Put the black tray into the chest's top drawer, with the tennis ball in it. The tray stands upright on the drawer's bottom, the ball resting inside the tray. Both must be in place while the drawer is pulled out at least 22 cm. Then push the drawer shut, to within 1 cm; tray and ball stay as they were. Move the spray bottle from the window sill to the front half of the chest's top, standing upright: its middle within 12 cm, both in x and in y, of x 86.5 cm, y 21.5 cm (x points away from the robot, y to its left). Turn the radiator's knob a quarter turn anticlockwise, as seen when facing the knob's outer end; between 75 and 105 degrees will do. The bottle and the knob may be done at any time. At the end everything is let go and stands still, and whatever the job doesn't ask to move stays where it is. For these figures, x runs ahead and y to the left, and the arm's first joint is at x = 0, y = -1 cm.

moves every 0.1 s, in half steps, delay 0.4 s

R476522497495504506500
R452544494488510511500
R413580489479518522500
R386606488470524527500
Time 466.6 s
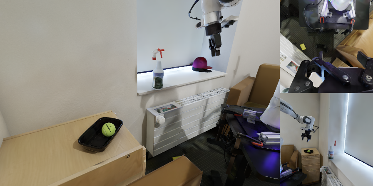C523 R601531448519595475474481405088e685439402

R368626488465526531500
R359636492464528532500
R356640494464528532500
R354640498466528532500
R351640502468528531500
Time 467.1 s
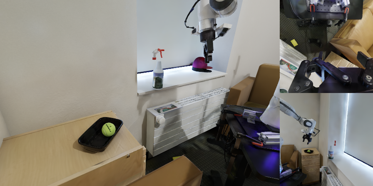C523 R586543444503592461468464412088e675439405

R348638507469528533500
R344640509469528533500
R341642508470528535500
R342644506469526533500
R342642503466526535500
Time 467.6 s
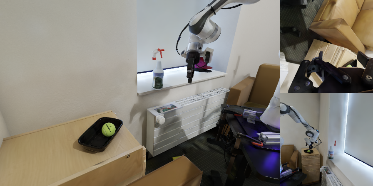C523 R561568439473576441463436433088e647443414

R341638504463526537500
R339636505462528540500
R337634502462528540500
R336630497463528542500
R336622486463528542500
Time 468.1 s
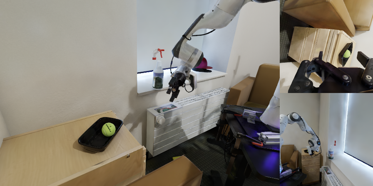C523 R534593436447555436467417455088e618463424

R335616477465528541500
R341604468466528540500
R346594465468526539500
R369572471474522532500
R392554479479518529500
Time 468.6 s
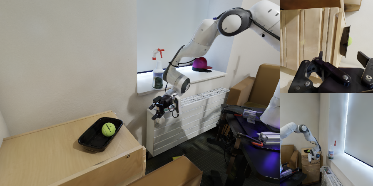C523 R507617431426526438481404481088e602494434

R427528499486514522500
R453508513493508514500
R470496520498506511500
R480488521498504508500
R485486517497504507500
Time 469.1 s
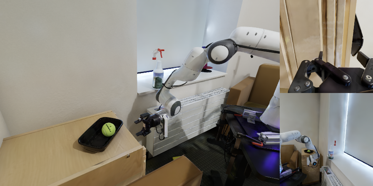C523 R486633421416505446495400499088e597522436

R490488514496504505500
R492492510496504505500
R496496505
hold
hold
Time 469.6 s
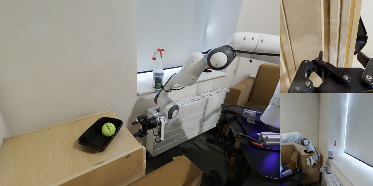C523 R483633423415502447498400499088e597528435

hold
hold
hold
hold
hold
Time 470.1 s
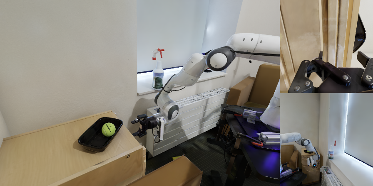C523 R483632424415500448500400501088e597530436

R487494492
R474488484
R465492478
R463500474
R466510475504498495500
R468514478503498493500
R473516482503500493500
R475516485500500493500
R480514489500500493500
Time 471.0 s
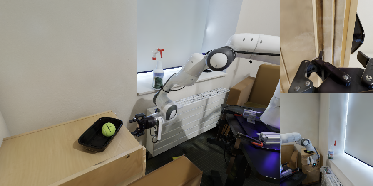C523 R478629421415497448503400501088e597530435

R482510491500500493500
R484506491501500494500
R484500491501500494500
R487496492502500492500
R491492494502500492500
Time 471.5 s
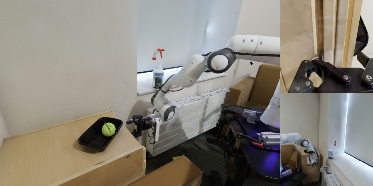C523 R475629419415497448503400501088e596532433

R494490495502498492500
R497486495502498492500
R497486495502498492500
R497486495502498492500
R497486495502498492500
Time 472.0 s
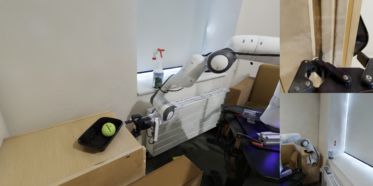C523 R474628419414497448503400501088e596532432

R497486495502498492500
R497486495501498494500
R498486494
R499486496
R499484496
R501484497
R501484497
R499484496
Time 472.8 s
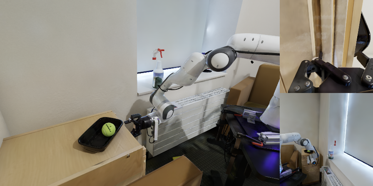C523 R473629419414501448499400500088e596530432

R499484496
R499484496
R504482499
R510480500
R524482510
R536482517
R556482530
R573482540
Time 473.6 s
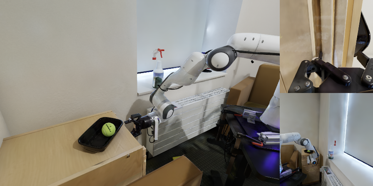C523 R474629419415502448498400499088e596528432

R592482551
R606482561
R617482566
R622482569
R623480571
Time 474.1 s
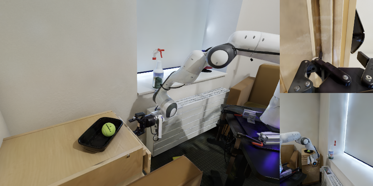C523 R483629425415502448498400501088e597525436

R623480571
R621480568
R617480566503500505500
R612480562502500506500
R608480560502500506500
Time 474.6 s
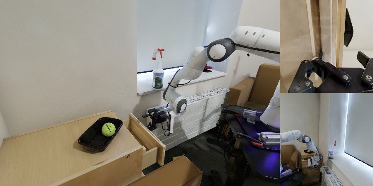C523 R504629438415501447497400501088e602518445

R596480553503500508500
R587480547503498508500
R568486536503498508500
R554492526501498509500
R535506515501498509500
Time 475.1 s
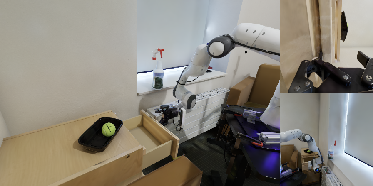C523 R525629450414503448496400501088e608515453

R522522507501498509500
R514522503503496508500
R510520500503496508500
R509522499503496508500
R509522499503496508500
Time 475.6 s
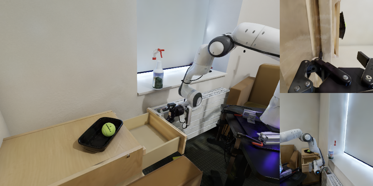C523 R534629456414502449496400501088e612514457

R509522499503496508500
R509522499503496508500
R507522500503496505500
R504522499
R502522499
R502522499
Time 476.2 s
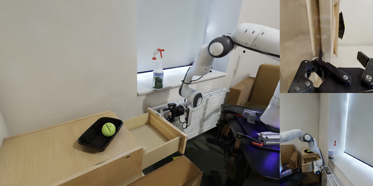C523 R534629456414501449498400501088e612515458

R500524500
R497522499504502495500
R496520501504502495500
R494518502504502495500
R494514502
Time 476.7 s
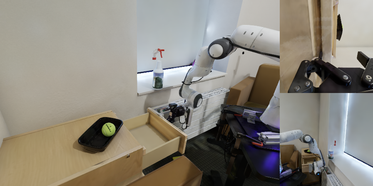C523 R536629456415497447502400502088e614517459

R494508502
R496504501
R496504501
R496504501
R496504501
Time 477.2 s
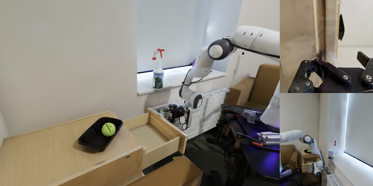C523 R536631456415499447501400501088e614518459

R496504501
R496504501
R497504499
R497504499
R497504499
R497504499
R497504499
R526504516
R551504533
R571474544501506487500
R583440548501512477500
R555380531507518457500
R522328511512522439500
R469314487522512425484
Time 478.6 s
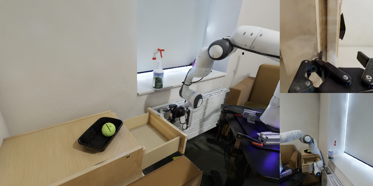C523 R537633458415501448499400499088e614516459

R436316463530500419484
R409336451537488419472
R402366445538480421481
R400400442538480421470
R400428449536486425479
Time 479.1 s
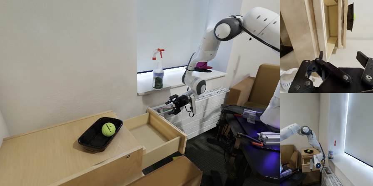C523 R538617468417539459463408488077e615487448

R428462469526492446481
R424480452520506455487
R423490436519516456500
R419500405515532461500
R411504379510542469500
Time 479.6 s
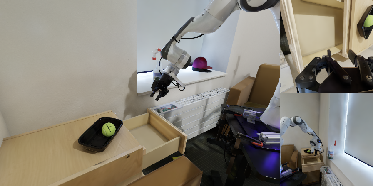C523 R517596456449578465431438463047e613465420

R416512361509548477500
R422518364508552480500
R424518370508554480500
R421516372508554483500
R417514375509556484500
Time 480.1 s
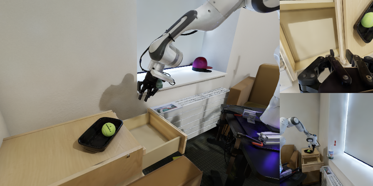C523 R497591432463591480413459472038e607468400

R413514375509556484500
R415516379510554483500
R416516383509552482500
R429518410509546482500
R440518437510538483500
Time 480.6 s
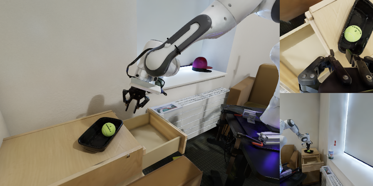C523 R482591401466594494406466502038e604477380

R464518479510526486500
R480516509509516489500
R494512526508510490500
R504508531506506491500
R507504529505506489500
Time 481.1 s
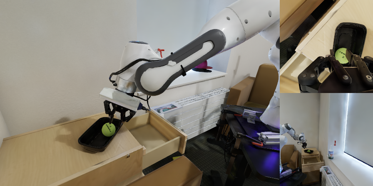C523 R469591377471596503408471525038e600491368

R509502528503506491500
R509502523503504491500
R507504514501502494500
R506506505
R504506499
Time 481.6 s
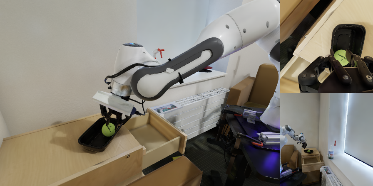C523 R467592379473596507408472527038e599496367

R502504496
R502500496
R502498496
R502498496
R502498496
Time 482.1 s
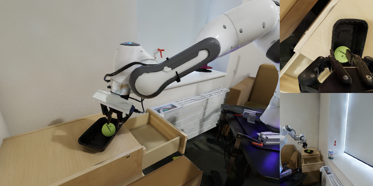C523 R468593381475597508408474528038e598496369

R502498496
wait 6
R499528496500502500500
R496558491500504500500
R492578491
R483590497
R472586502
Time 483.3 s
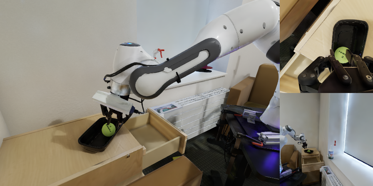C523 R468593380475597507407474528038e598497368

R464578507
R462568509
R461560507499502506500
R465542505499502506462
R471528503499500506462
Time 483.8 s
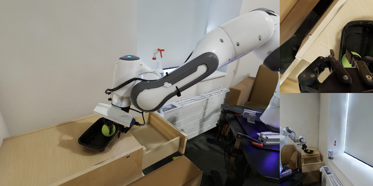C523 R469607379478597509407476529038e596504369

R476516500499498506464
R480510499498498504474
R484508498498500504482
R486510500498500504490
R489510502499500503490
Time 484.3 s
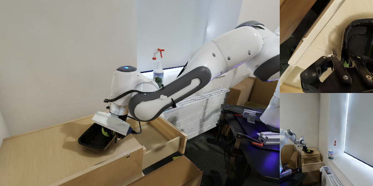C523 R466613380477597509408476530018e594511371

R491510501499500503490
R497480502
R504452502
R508428502
R512406504
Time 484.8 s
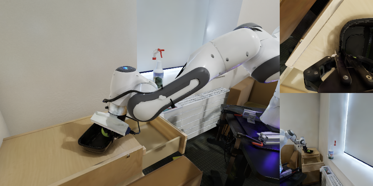C523 R465613380476597508408475530010e593512372

R519418507
R527440508
R533466506503498493490
R535480505503498491490
R534484504503496491490
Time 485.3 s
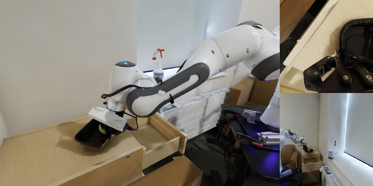C523 R462605379472596507409472531010e594510372

R531486506503498493490
R528494513503500493490
R524504518501502494490
R517512518
R506512513
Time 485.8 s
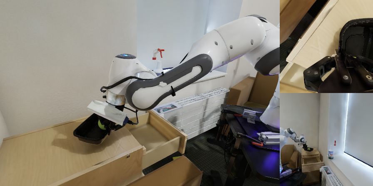C523 R463600378473596507409472529010e595506371

R499508506
R494504499
R492500496
R491500497
R491500497
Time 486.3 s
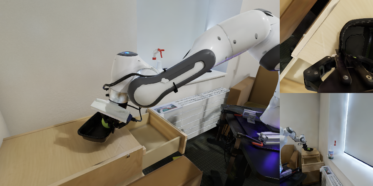C523 R467601381476597508408475530010e596502370

R491500497
R491500497
R493502497
R494504499
R496506501
R496506501
R516506520500492500490
R538506542500484500490
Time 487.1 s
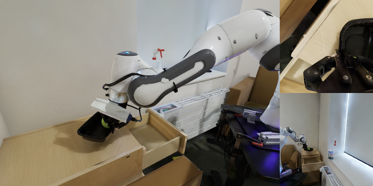C523 R466600380476597508408474530010e596502370

R571504573498470501490
R605500591497462499490
R633492600493456497490
R654486599492452496490
R666484595489450495490
R671482592491448497490
R670482590492446498490
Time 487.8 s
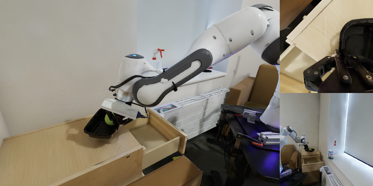C523 R473604395473596508405472512010e597494373

R670482590492446498490
R667484590494446499490
R663484590494446499490
R646506580496450501490
R632528570495454503490
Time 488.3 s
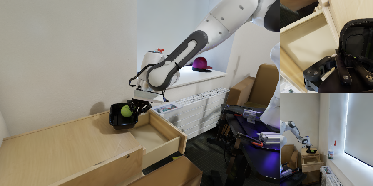C523 R497605418475597498405475482010e602476387

R594566543497466502490
R563594518498474501490
R527614494501484502490
R504630481501492502490
R487640480
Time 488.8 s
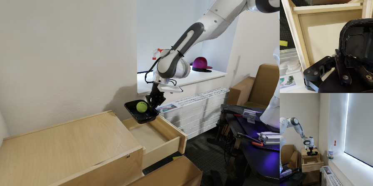C523 R519609437478597488414475455010e606469403

R480644485
R474642491
R474638494
R476620497
R479602497
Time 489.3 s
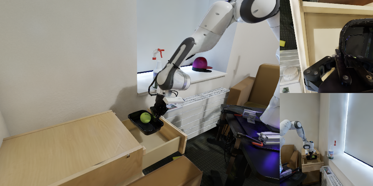C523 R522630434479597486418474449010e600480409

R480582499
R483568500
R484556498
R489552498
R494536499
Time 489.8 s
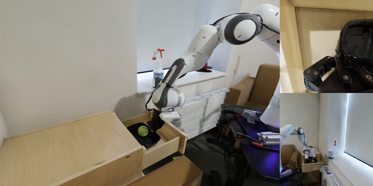C523 R518649433479597486417475449010e592496411

R498524501
R503514501
R507510500
R512510499500502500526
R512508499500502500526
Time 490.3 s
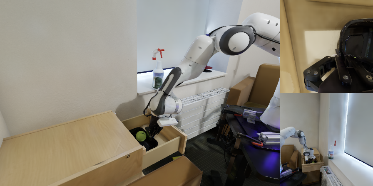C523 R515658432478597486418474449010e590505412

R512508499502500499525
R510506500502500499517
R512474504502500499509
R516444506
R523412509
